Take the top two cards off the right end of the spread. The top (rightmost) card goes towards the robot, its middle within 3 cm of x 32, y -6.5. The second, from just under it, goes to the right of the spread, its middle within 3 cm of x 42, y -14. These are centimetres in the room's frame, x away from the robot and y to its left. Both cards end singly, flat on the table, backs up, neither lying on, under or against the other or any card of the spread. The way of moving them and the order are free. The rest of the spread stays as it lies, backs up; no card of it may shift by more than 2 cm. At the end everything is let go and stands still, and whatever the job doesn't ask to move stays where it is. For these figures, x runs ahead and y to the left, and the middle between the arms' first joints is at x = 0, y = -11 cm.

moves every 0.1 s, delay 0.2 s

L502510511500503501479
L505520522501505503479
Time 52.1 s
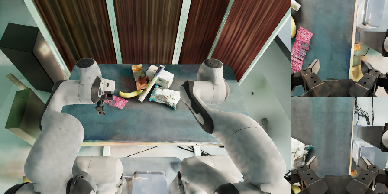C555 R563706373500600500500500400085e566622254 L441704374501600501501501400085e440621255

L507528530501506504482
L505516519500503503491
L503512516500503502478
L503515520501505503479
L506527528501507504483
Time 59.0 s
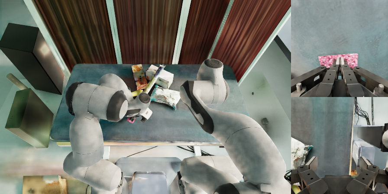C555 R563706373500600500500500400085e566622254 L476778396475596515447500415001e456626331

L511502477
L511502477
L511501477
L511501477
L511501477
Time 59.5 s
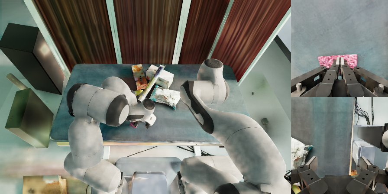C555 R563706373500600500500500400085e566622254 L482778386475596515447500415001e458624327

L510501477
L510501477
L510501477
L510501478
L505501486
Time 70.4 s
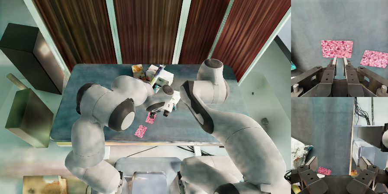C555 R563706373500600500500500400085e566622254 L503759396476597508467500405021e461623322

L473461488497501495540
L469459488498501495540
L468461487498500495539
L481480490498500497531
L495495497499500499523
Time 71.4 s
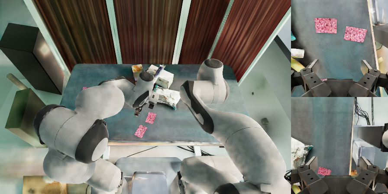C555 R563706373500600500500500400085e566622254 L487737389486599505467500405085e446614298

hold
hold
hold
hold
hold
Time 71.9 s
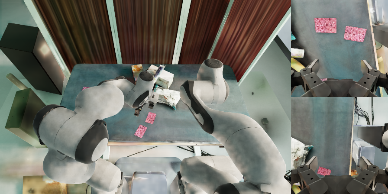C555 R563706373500600500500500400085e566622254 L487737389486599505467500406085e446614298

hold
hold
hold
hold
hold
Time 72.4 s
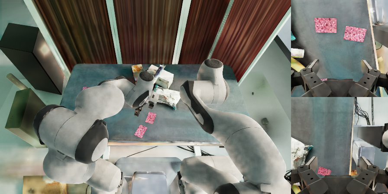C555 R563706373500600500500500400085e566622254 L487737389486599505467500406085e446614298

hold
hold
hold
hold
hold
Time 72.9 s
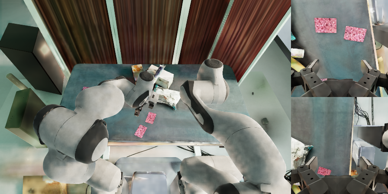C555 R563706373500600500500500400085e566622254 L487737389486599505467500406085e446614298

done
